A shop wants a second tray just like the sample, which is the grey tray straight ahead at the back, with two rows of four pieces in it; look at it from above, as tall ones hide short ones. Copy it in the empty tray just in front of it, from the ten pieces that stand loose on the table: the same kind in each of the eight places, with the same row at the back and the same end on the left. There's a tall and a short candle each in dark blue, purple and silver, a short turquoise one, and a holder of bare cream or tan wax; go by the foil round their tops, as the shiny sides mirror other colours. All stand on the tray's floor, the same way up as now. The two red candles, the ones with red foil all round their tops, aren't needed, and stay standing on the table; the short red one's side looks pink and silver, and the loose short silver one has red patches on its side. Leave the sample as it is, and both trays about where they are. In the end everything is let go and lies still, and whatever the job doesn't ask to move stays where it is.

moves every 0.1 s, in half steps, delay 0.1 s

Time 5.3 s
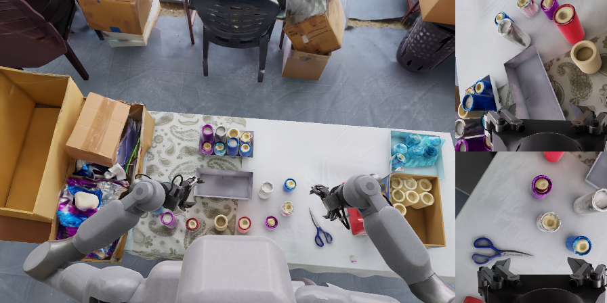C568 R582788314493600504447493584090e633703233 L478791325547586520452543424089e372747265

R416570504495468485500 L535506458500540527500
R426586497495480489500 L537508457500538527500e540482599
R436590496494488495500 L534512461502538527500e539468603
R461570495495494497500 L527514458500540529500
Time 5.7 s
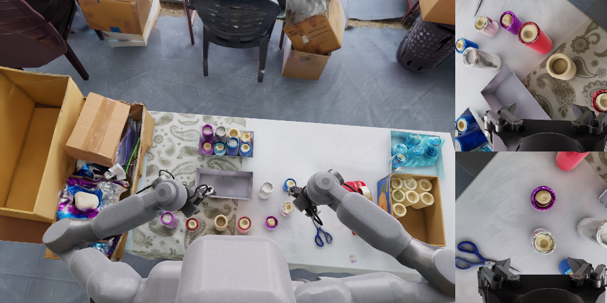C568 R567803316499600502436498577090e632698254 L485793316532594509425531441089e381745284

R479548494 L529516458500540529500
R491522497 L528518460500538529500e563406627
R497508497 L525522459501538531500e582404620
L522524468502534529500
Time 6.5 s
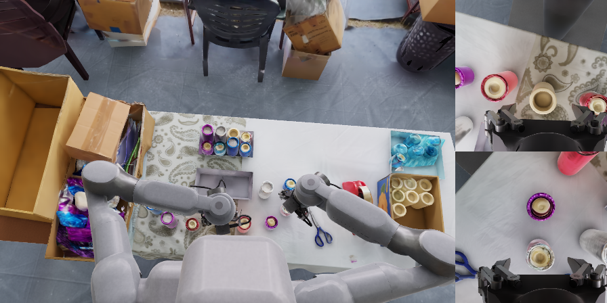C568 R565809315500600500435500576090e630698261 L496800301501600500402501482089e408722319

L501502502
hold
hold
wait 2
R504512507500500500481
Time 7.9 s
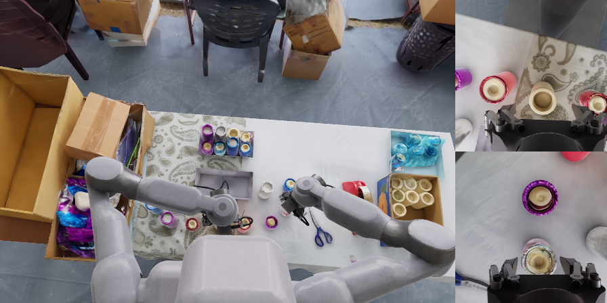C568 R566823318500600501435499576063e629701268 L496800301500600501402500483089e410720320

R499504496500500500466
R498500499500500500477
R499500498500500500480
R499486498500500500480
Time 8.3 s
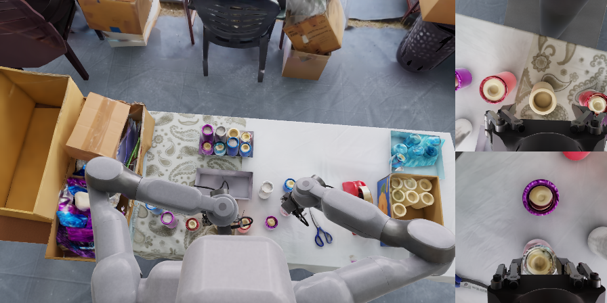C568 R566823317500600501435500576050e629701267 L496800301500600501402500483089e410720320

R499470498498500501480
R499434502
R500406508
R487388519
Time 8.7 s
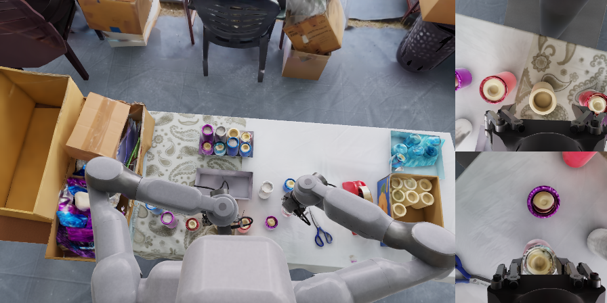C568 R566815316501600498434502575050e629699266 L496800301500600501402500483089e410720320

R477384528
R447402552
R421422570
R403446579504496499490e441444624
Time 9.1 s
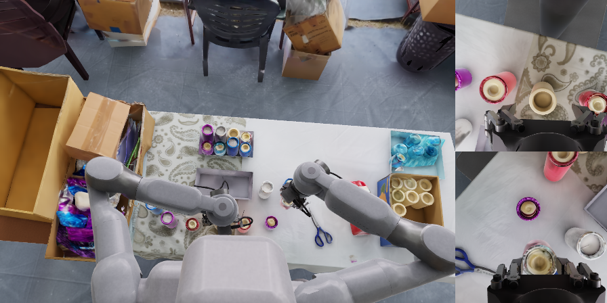C568 R557794323500600499436501577050e626694271 L496800301500600501402500483089e410720320

R397464583e426440629
R399486582503496497490
R395502582
R397530573
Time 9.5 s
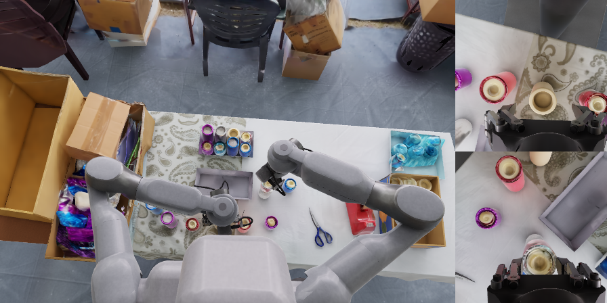C568 R537790339500600500436500577050e612687294 L496800301500600501402500483089e410720320

R401550567e399504595
R433574541e421516570
R463588524
R487574504
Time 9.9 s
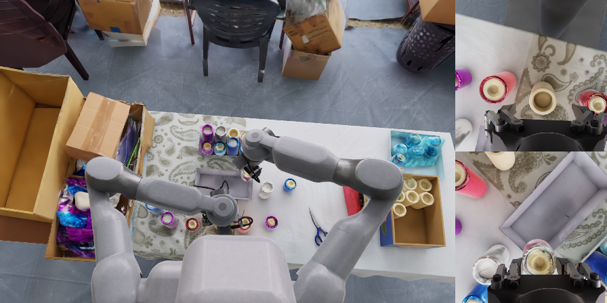C568 R522804350500600501435499576050e597689308 L496800301500600501402500483089e410720320

R495548497
R498520499
R500506500
hold
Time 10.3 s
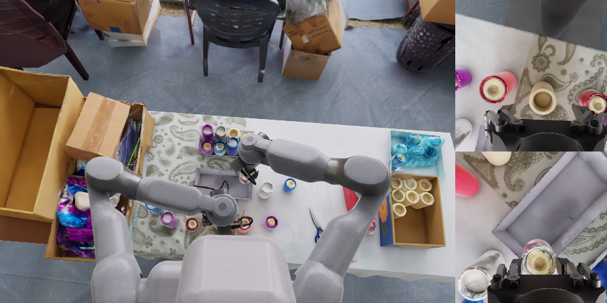C568 R522810349500600500435500576050e594694311 L496800301500600501402500483089e410720320

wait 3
R499510502
R499520504
R500538500 L499516504500498500481e505468509
R501548498 L498530509500498500481e505462511
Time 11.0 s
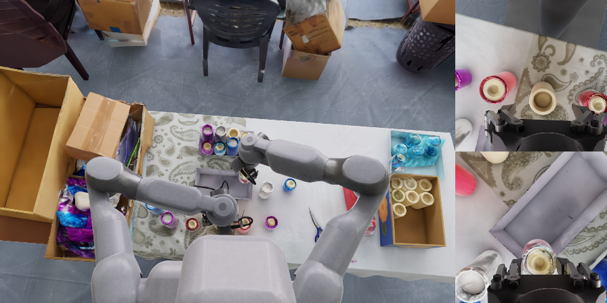C568 R522813351500600501435499576050e594696312 L496801301501600500402501482084e410719320

R501546496 L492552515501500502487
R501538498 L494570508
R499524498 L494566502e514504504
R499516498 L498554499e517492507
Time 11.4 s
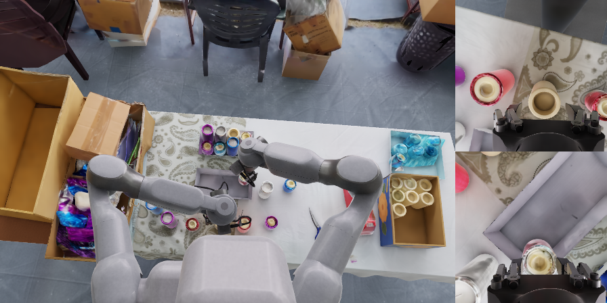C568 R522821350500600500435500576050e592699313 L496813303501600500402501482071e412717321

R500508500500498500514 L495534504501500502490
R500504500500498500512 L496522501501500502490
R500500500500500500509 L500510500500500500461
L500504500500500500466
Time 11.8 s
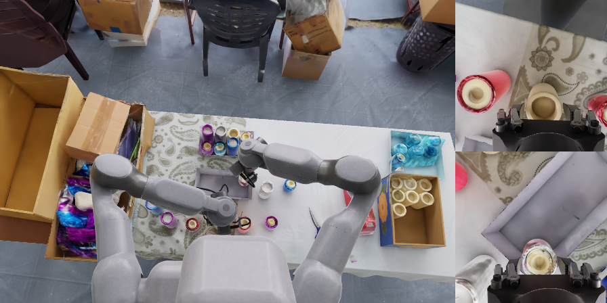C568 R522822350500600500434500575060e592700313 L495818303500600500402500482053e414717322

R499484498 L500502500500500500476e508484506
R499468498 L500502500500500500476e508480506
R502432501 L499488502500500500476
R504404505 L501474502
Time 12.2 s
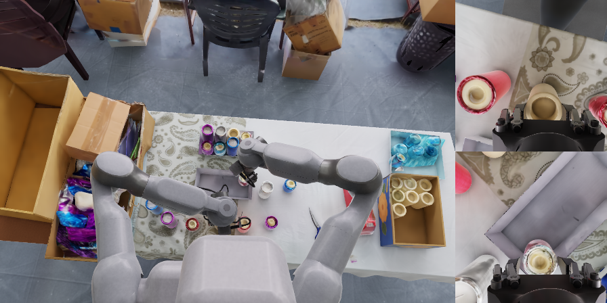C568 R522816349501600499434501575060e594696311 L495817303500600500402500482053e415714323

R537402504502502501510 L510454533502490499490
R572414497502502501510 L518444566502482499490
R611446488500502500507 L525444603502470499490
R631472486 L526450622502464499490e513452509
